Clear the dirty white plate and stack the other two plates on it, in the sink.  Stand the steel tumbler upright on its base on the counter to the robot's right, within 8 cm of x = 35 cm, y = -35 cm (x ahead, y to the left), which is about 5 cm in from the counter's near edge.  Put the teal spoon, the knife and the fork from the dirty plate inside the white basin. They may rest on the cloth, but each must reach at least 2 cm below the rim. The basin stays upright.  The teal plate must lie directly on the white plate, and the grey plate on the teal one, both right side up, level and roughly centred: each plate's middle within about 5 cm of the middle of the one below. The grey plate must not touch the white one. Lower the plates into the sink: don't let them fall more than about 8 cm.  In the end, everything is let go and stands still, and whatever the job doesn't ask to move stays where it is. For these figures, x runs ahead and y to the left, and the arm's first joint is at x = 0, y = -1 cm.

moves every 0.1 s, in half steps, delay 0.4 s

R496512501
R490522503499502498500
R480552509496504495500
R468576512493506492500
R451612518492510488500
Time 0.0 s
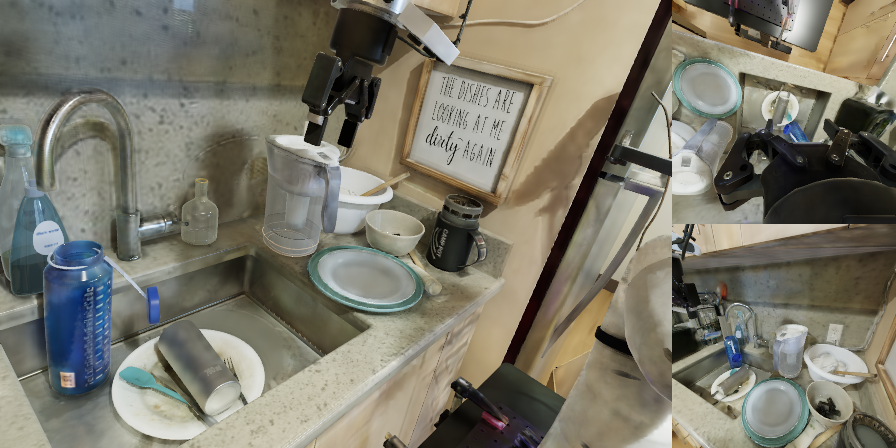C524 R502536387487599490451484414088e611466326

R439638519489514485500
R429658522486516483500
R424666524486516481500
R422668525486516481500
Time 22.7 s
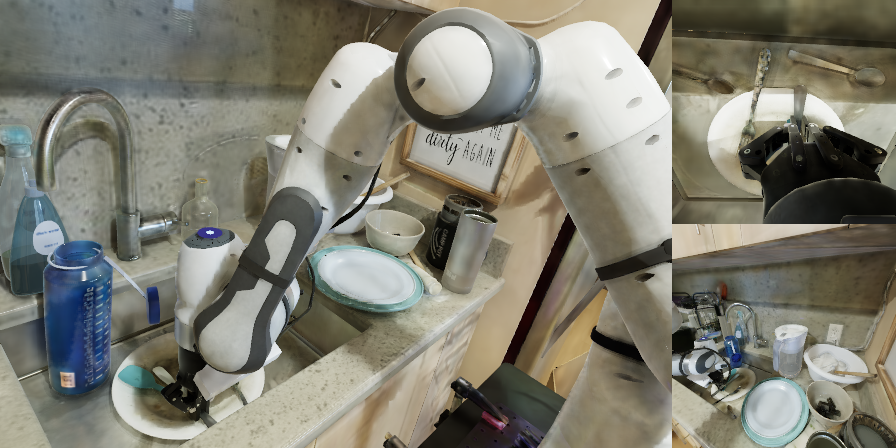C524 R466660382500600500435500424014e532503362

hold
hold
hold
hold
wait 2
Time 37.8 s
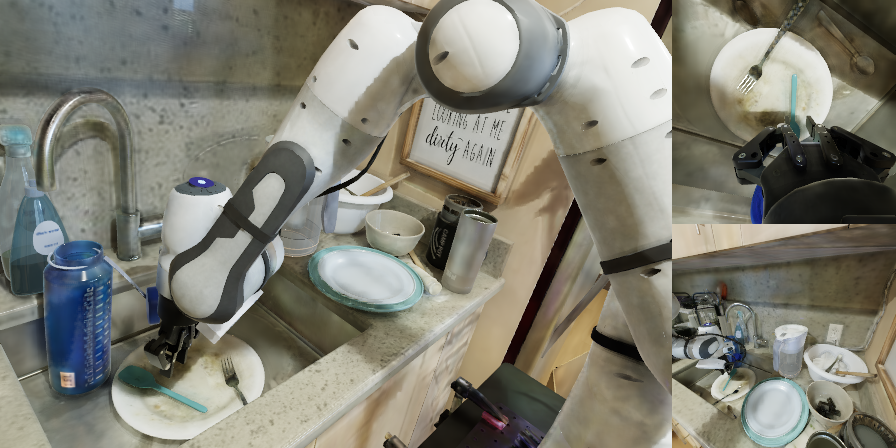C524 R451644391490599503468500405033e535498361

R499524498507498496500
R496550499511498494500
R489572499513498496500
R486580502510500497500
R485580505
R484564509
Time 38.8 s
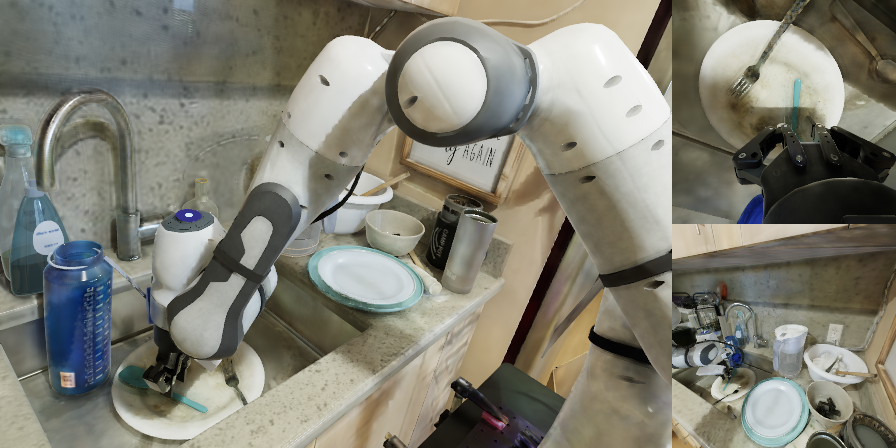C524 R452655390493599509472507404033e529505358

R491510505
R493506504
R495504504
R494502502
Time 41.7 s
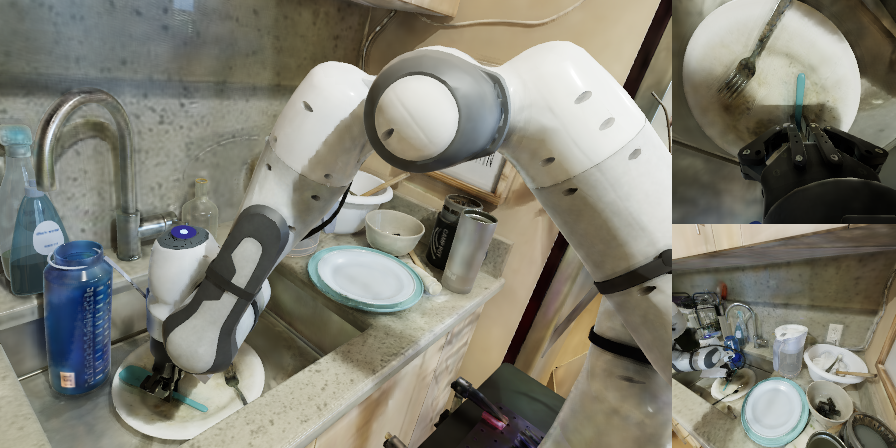C524 R450661391492599510470507405017e527511359

R614386516500524506490
R621366524500528506490
R627350529501532508490
R622332533499532509490
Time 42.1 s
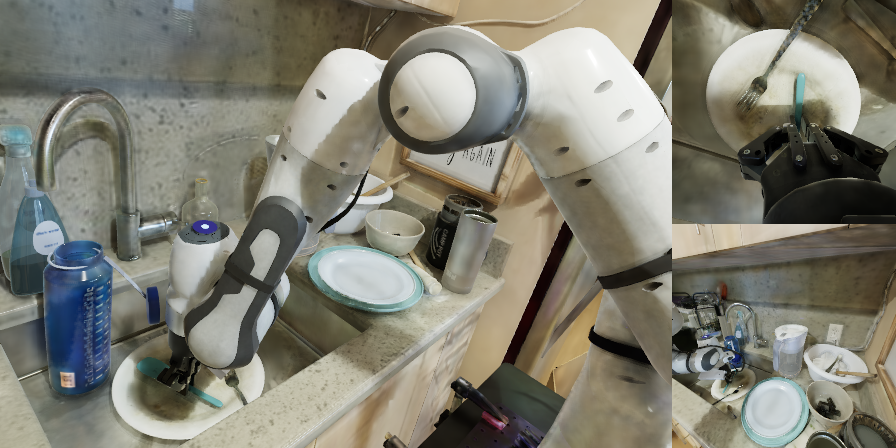C524 R458657394492599512464508407017e530505358

R615318533499532509490
R599304534496526508490
R588296533495520506490
R571290532495516504490
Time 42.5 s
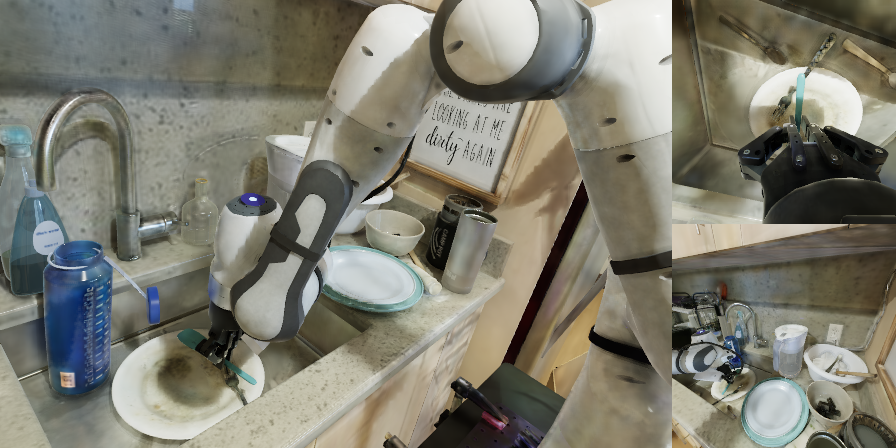C524 R472643401491598515452509413017e540491357

R563286533495512504490
R556288532496510501490
R553292534496508501490
R553296542496508501490
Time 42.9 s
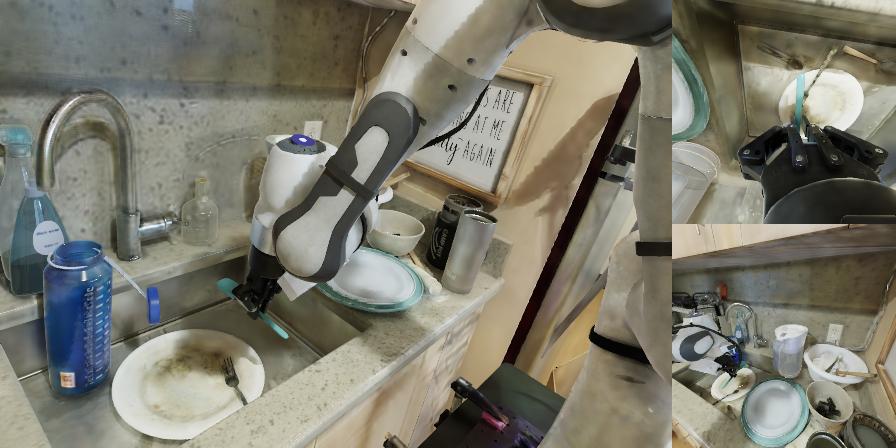C524 R484619410489598518440508420017e558476353

R553300548496508501490
R565316567498508501490
R576330581498506501490
R593364601499510503490
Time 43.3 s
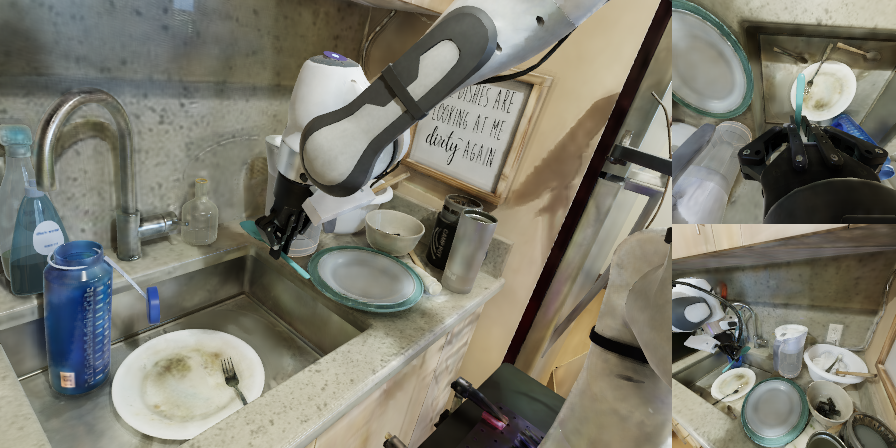C524 R490587419488598518434506425017e581467347

R606394615497514503490
R617438622497516503490
R620470626497516503490
R619500624495516504490
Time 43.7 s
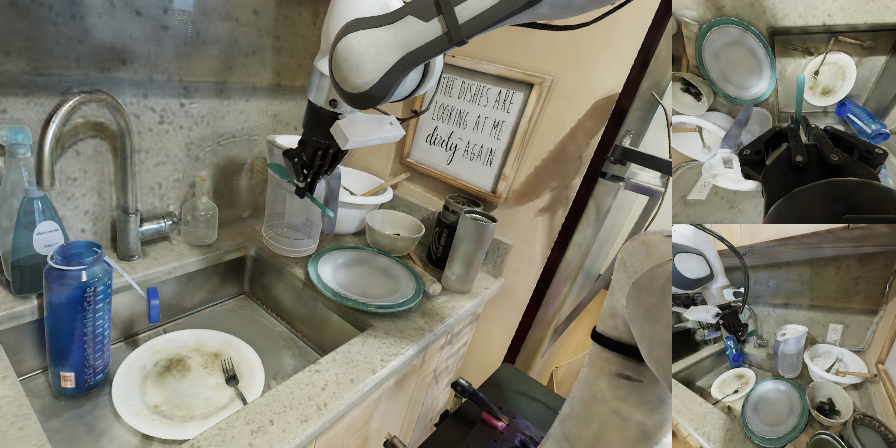C524 R498565430488597520429505430016e592464344

R613518626495516506490
R601532634496516508490
R593538642499516509490
R571544656500516506490
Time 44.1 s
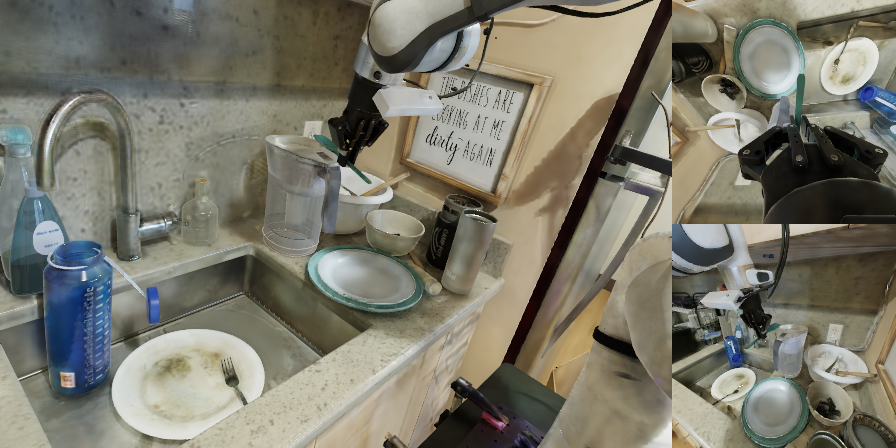C524 R516556451489597523421505439016e596464345

R553548668500516506490
R511552675496508501490
R479556679493500498490
R436558674490494495490
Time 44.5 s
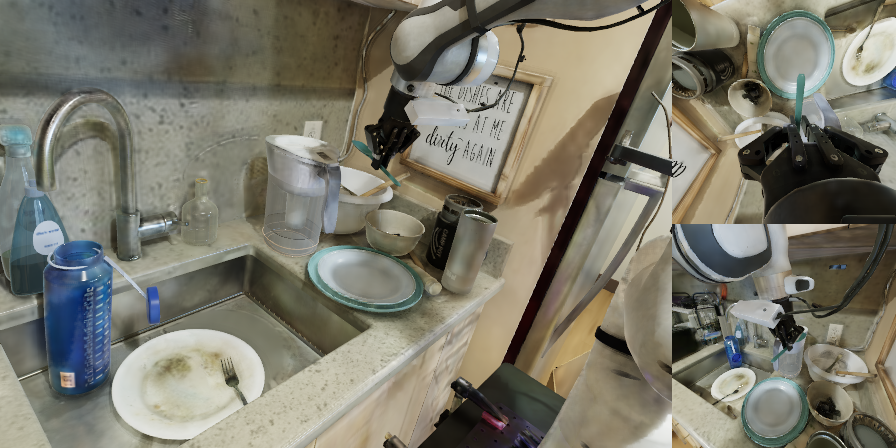C524 R535561470488597523414502449016e591466352

R405558664486492494490
R389552646486490494490
R389544632486490496490
R401532611487490500490
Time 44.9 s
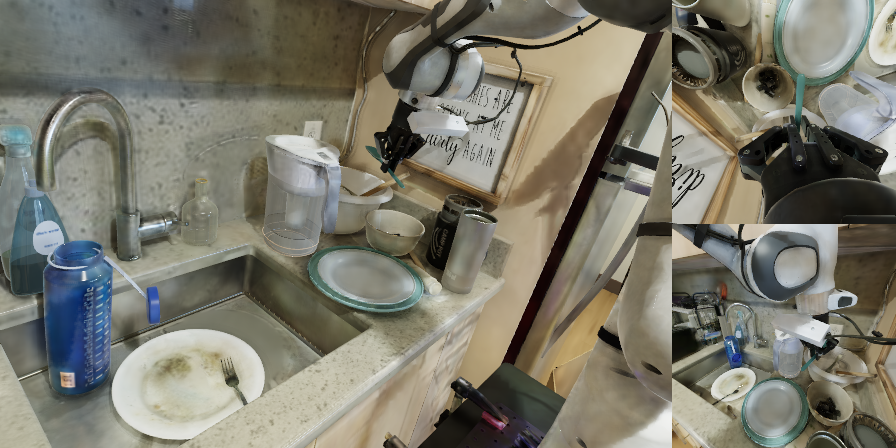C524 R542569493489597524410501456016e577473366

R415522594488492502490
R433508572491494505490
R444498554494496506490
R456488533494496508490
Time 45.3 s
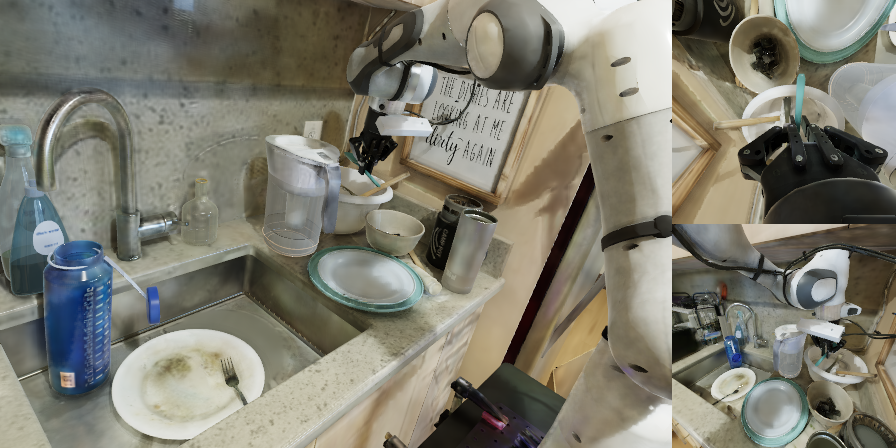C524 R530579512495598518411504455016e563491385

R463480516496496508490
R468476506496496508490
R472474498494498508490
R473476494494498508490
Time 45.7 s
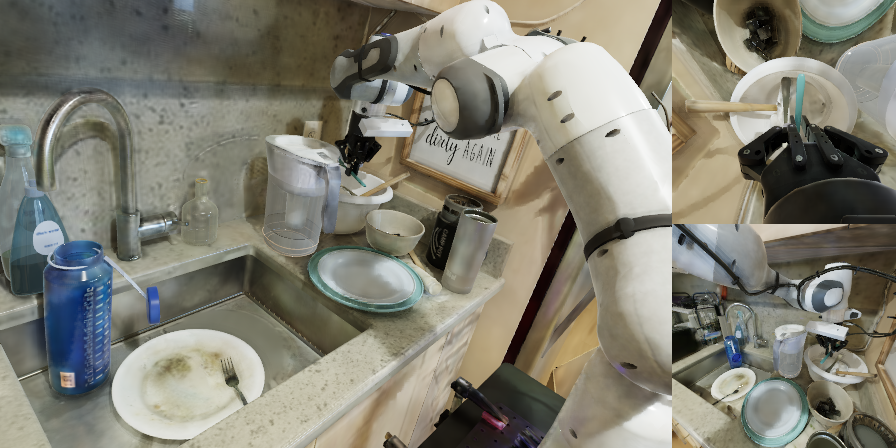C524 R524584523496599516412504453016e560506397

R477476493494498508490
R479480494496498508490
R486488496497498505490
R493496498
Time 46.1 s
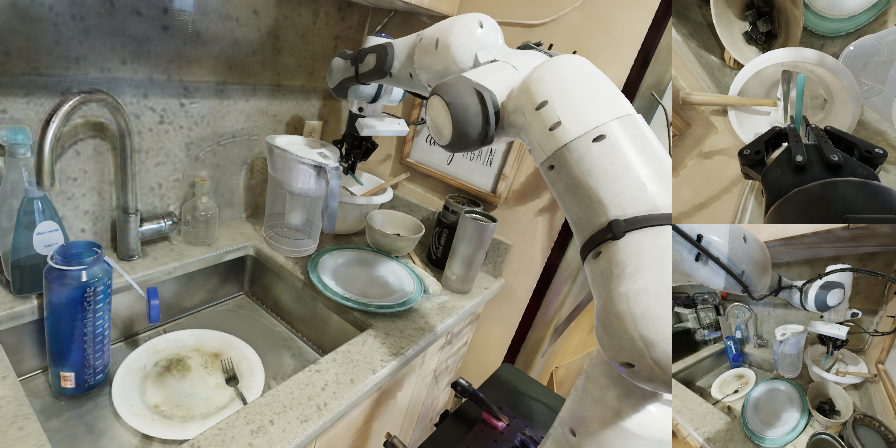C524 R523584525497599515412504453016e560511400

hold
R500504500
hold
hold
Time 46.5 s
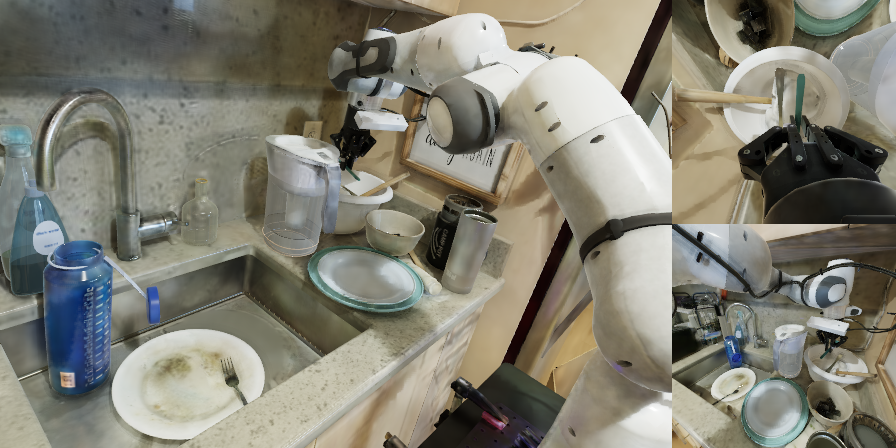C524 R520581524493599513412500453016e561512400

hold
hold
hold
R499510503
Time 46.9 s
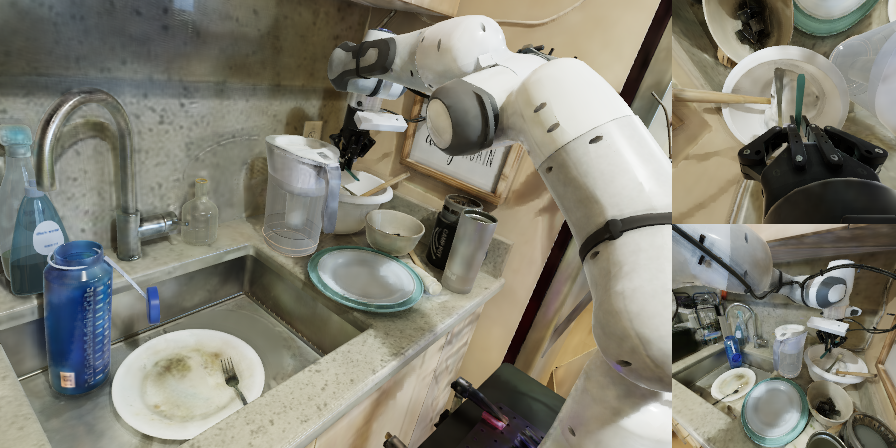C524 R520582524493599513412500453016e561512401

R498524507
R494548514
R490570522
R489576525
R490572526
R491558524
R492542519507500502490
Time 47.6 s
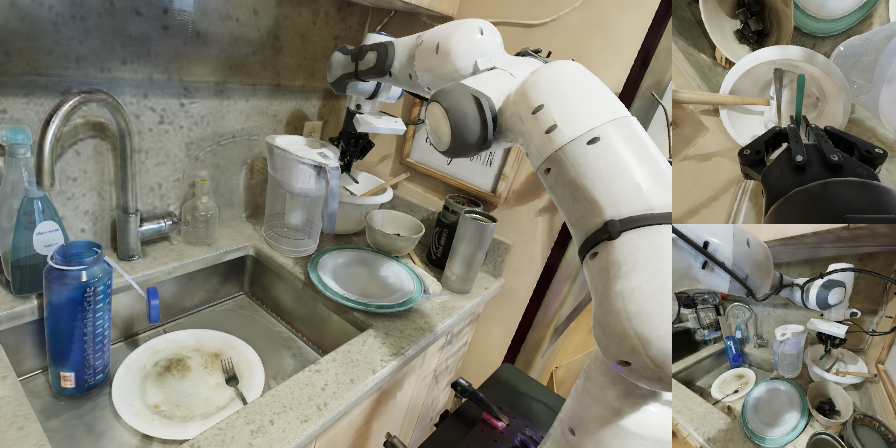C524 R519585524493599512412500453016e561514401

R493524517507500502490
R493510513
R495502510
R497498509
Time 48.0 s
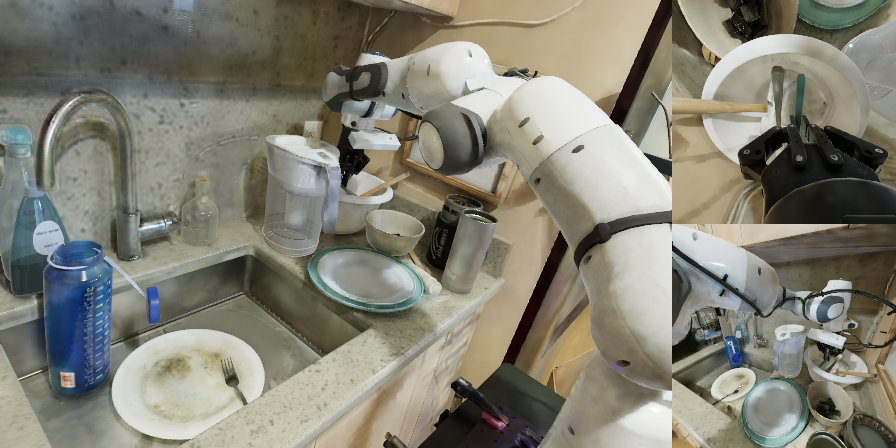C524 R519595526494599511412500452016e561521404

R497498509504500501518
R497498509504500501518
R496500508503500501518
R497502505503500501509
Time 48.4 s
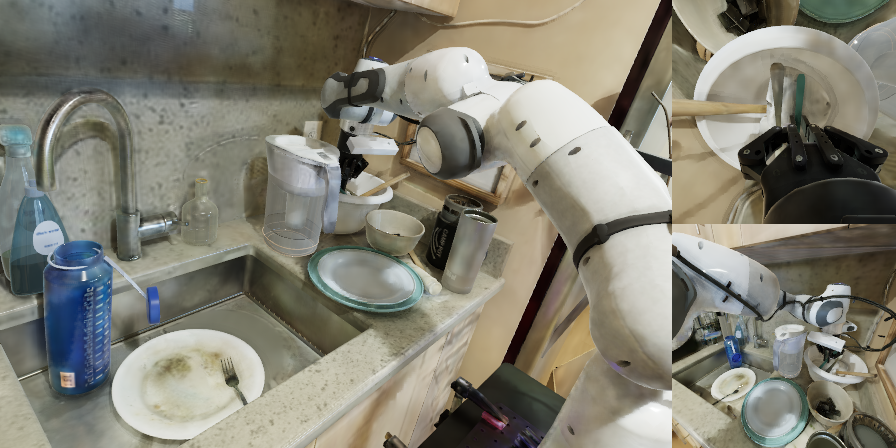C524 R518598526493599512412500452016e560522404

R499502503
hold
R501504497
R501504497
